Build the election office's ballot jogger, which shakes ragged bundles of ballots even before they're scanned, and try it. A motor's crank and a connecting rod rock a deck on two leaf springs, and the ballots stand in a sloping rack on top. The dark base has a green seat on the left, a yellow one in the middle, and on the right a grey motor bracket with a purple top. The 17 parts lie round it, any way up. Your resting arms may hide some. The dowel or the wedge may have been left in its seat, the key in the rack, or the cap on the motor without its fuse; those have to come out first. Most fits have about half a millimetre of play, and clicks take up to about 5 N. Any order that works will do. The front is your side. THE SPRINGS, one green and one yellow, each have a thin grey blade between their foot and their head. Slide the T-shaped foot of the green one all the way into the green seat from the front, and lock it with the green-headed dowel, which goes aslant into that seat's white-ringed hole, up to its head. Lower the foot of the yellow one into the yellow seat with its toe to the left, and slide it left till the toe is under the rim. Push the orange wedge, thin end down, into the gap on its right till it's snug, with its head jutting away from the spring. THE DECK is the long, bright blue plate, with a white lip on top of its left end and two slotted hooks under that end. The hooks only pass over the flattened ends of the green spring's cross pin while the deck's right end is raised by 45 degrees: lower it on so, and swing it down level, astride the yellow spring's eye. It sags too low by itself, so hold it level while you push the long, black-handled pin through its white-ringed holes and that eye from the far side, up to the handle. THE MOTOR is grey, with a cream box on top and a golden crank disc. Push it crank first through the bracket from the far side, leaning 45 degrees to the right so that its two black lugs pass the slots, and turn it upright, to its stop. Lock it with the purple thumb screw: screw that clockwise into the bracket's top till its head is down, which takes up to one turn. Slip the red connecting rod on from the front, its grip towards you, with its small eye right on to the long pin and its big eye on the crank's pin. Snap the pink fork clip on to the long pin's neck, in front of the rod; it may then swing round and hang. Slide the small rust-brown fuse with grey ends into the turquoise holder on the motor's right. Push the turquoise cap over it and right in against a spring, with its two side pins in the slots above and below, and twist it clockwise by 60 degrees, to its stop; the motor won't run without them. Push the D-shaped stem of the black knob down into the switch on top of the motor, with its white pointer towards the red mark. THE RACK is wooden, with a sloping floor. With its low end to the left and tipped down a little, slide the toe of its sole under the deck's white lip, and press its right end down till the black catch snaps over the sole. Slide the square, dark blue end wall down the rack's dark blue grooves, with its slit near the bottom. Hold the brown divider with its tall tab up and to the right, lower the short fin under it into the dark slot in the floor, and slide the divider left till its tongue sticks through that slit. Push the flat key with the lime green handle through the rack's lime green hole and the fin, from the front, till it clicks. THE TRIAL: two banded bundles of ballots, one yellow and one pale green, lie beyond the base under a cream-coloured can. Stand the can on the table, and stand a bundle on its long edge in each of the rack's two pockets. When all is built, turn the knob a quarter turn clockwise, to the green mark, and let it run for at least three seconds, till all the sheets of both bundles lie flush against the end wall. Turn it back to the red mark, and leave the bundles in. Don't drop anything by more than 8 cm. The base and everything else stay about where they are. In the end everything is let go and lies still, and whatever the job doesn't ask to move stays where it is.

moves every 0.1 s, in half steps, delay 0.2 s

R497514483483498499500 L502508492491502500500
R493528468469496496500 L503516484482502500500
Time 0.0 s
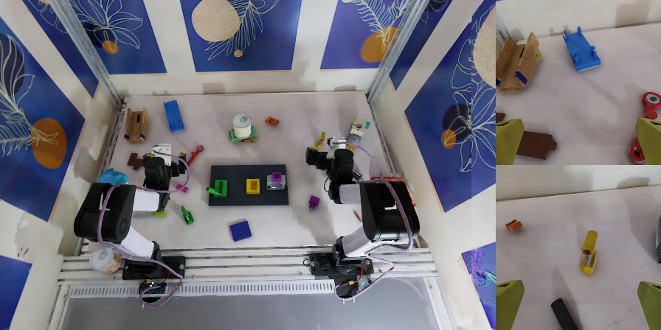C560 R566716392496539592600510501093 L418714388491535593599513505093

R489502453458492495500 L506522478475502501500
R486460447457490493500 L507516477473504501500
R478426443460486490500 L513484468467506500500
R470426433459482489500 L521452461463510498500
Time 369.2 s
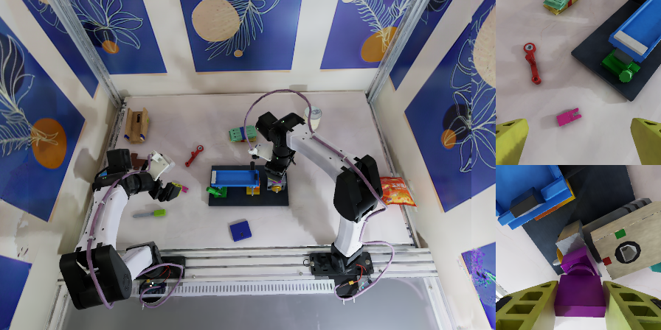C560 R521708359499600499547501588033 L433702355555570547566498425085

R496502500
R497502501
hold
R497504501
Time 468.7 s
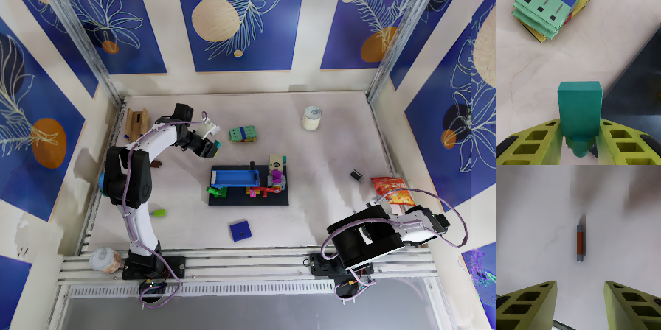C560 R596726321480587545592500539036 L465718392557581516562470428025

L588448529541540480490
L593450524542542478490
L578450526538536480490
L586450523539540479490
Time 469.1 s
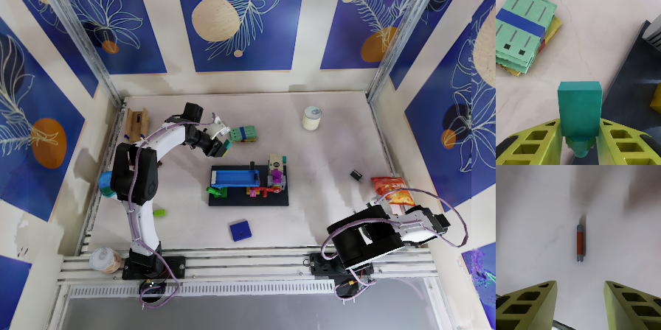C560 R596726321480587545592500539036 L475717393564576513548474416025

L592448521540544477490
L578448522537536478490
L584452515536538475490
L581452512535538477490
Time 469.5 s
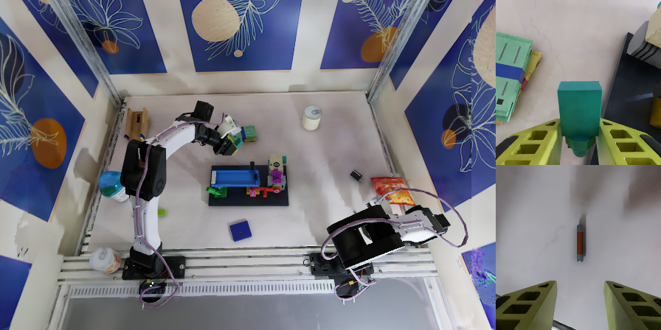C560 R596726321480587545592500539036 L486717395570571508532479408025

L578450517535536477490
L573450515534532476490
L565450513530528479490
L556452513529526481490
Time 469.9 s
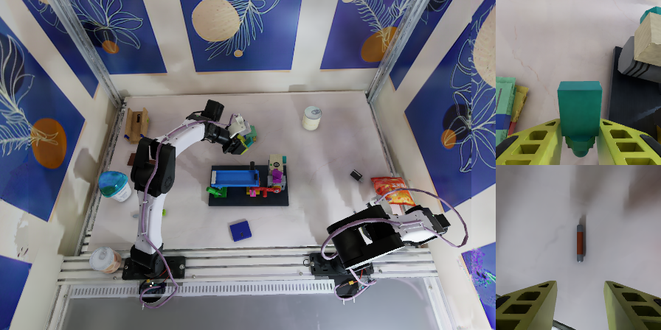C560 R596726321480587545592500539036 L496717396576566502517484403025

L551452513528524482490
L543454507524520483490
L536456504521518483490
L533458505520514485490
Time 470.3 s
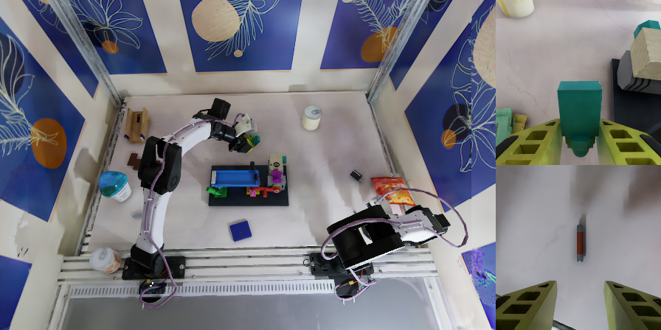C560 R596726321480587545592500539036 L502716397579562500508489401025

L536460508519514487490
L537460511519512487490
L537458511519512487490
L529460505517512488490
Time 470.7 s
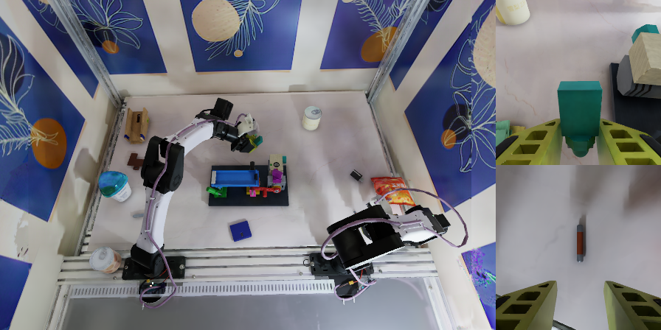C560 R596726321480587545592500540036 L505717398580560498505491401025

L522458506517510488490
L518458504517510488490
L517458501516508490490
L517460501516508490490
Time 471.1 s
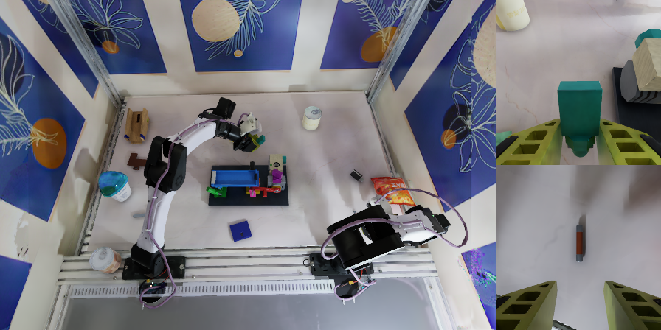C560 R597726321481587545592500540036 L507717398580560498503492400025

L516460503516508490490
L516460503516508490490
L514462504513506491490
L508466506510502494490
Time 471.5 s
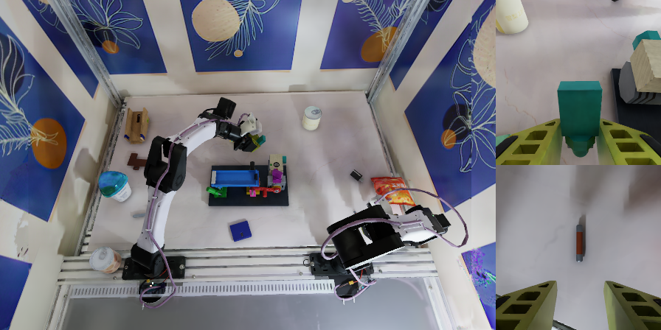C560 R597726321481587545592500540036 L507716398581559497501493400025

L504472506509500495490
L500476504505500498490
L499480502
L500482500
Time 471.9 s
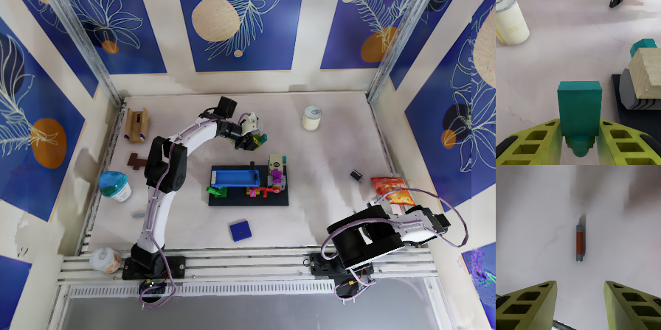C560 R597726321481587546592500540036 L509714398582557497499497400025

L498486499
L497490496
L497496496
hold
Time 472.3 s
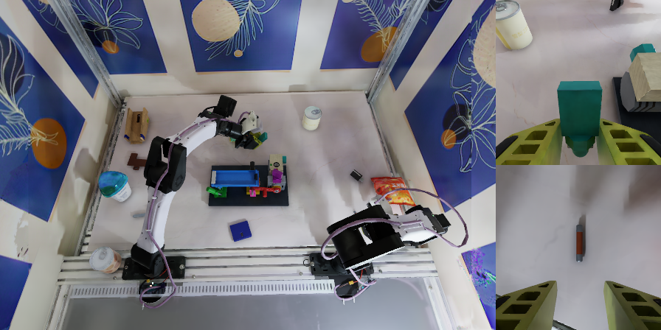C560 R597726321481587546592500540036 L509712399583556498499499400025

L497506496
L497508496
L497508496
L498506499
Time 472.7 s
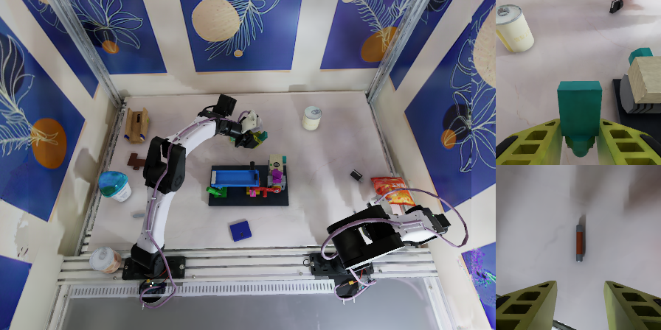C560 R597726321481587546592500540036 L509711399583556499499500400025

L498506499
L500504500
L499504502
hold
